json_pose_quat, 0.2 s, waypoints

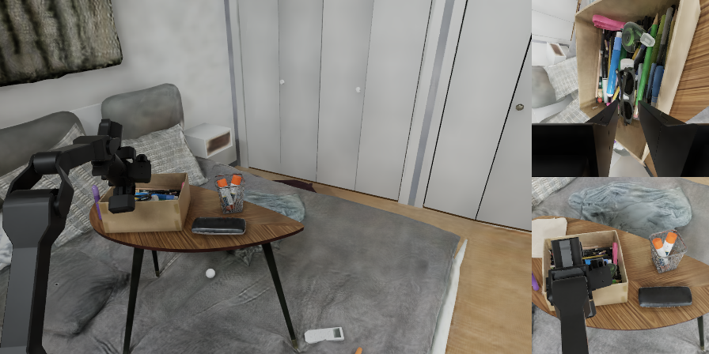R 587 119 138, 65 9 -75, -72 -22 -65, 22. Camera -234 -383 572, 90 12 -42, 13 -99 -1
{"arm": {"position": [0.587, 0.119, 0.138], "rotation": [0.250, -0.742, 0.570, -0.248], "gripper": 0.022}}

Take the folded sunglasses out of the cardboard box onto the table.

{"arm": {"position": [0.596, 0.125, 0.131], "rotation": [0.257, -0.734, 0.580, -0.244], "gripper": 0.021}}
